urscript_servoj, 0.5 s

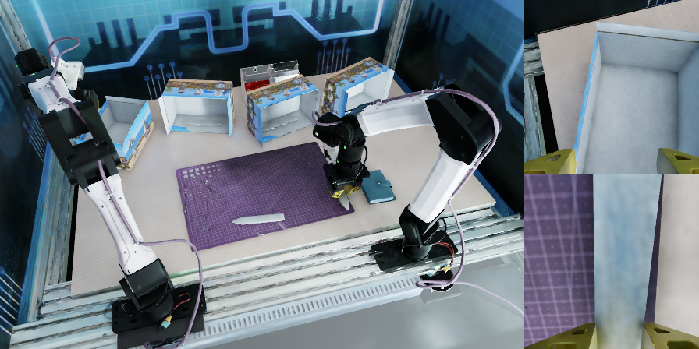R joints 29 85 46 -50 0 29, 197 -193 32, 0 0 -100, 1 -100 0, 22. L joints 22 116 105 -38 27 27, 522 432 201, 70 -20 -68, -27 -96 0, 42. Camera -438 176 856, 67 -16 -73, -24 -97 -1
servoj([0.5106, 1.4862, 0.8039, -0.8789, 0.0007, 0.4988]) # right
rq_move(195) # right
servoj([0.3877, 2.0167, 1.8306, -0.6614, 0.4712, 0.4640]) # left
rq_move(141) # left

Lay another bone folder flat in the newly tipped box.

servoj([0.3942, 1.3988, 0.9277, -1.0257, -0.0382, 0.4577]) # right
rq_move(211) # right
rq_move(138) # left
